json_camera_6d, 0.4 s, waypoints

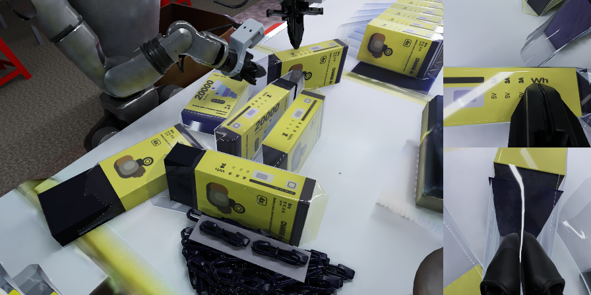R 93 -173 703, 74 7 66, 53 55 -65, 0. L 168 -234 690, 5 100 2, -96 5 -28, 0. Camera 446, -5 -71 -70
{"right": {"position": [0.093, -0.173, 0.703], "rotation": [0.411, -0.831, -0.376, 0.526, 0.553, -0.646], "gripper": 0.000}, "left": {"position": [0.168, -0.234, 0.690], "rotation": [0.283, 0.006, -0.959, -0.958, 0.052, -0.282], "gripper": 0.000}}

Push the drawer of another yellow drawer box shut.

{"right": {"position": [0.095, -0.177, 0.704], "rotation": [0.383, -0.862, -0.331, 0.557, 0.502, -0.661], "gripper": 0.000}, "left": {"position": [0.171, -0.230, 0.693], "rotation": [0.277, 0.006, -0.961, -0.959, 0.059, -0.276], "gripper": 0.000}}
